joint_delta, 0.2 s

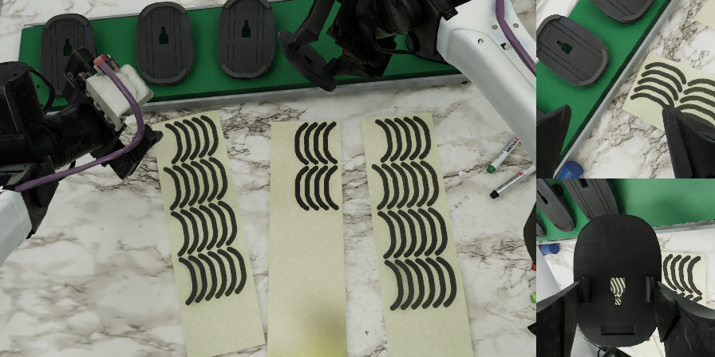R joints 27 132 125 -45 -17 53, 476 18 145, 39 52 -76, -21 -75 -63, 64. L joints 6 84 47 4 38 43, 400 261 128, 70 -55 -45, -70 -64 -32, 86. Camera 4 0 852, 38 10 -92, 4 -99 -9

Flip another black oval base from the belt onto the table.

R492457480472384611486 L483494449661610514501
